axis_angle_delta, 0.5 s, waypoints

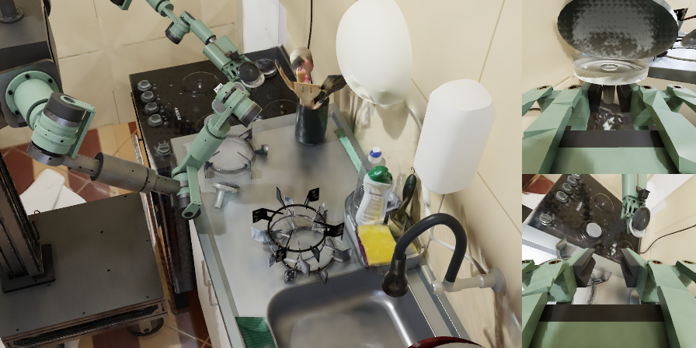R 492 -198 139, 21 65 -73, 85 24 47, 35. L 609 -5 36, 42 -87 -27, -91 -42 -7, 19. Camera 147 -1614 1430, 20 65 -74, 96 -29 0

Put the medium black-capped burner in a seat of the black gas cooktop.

right position: -1.6 -13.9 -2.1; rotation: -0.33 -0.72 0.61 19.6; gripper: 4.0
left position: 11.3 3.1 -8.0; rotation: -0.28 -0.04 0.96 24.2; gripper: 0.0
